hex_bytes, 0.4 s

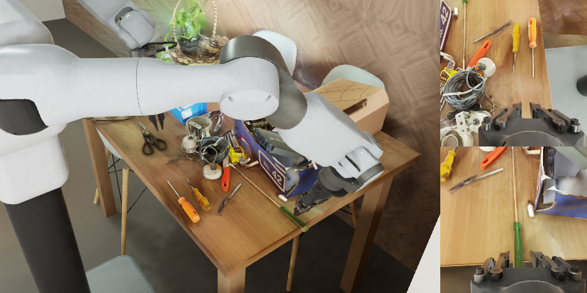R 214 848 833, -24 91 35, 82 0 57, 35. L -177 752 1080, 19 94 -27, -86 3 -51, 16. Camera 902, 0 61 80, 100 0 0

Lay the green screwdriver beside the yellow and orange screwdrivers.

7FE80398981A8067C996B800800800800800800CE0
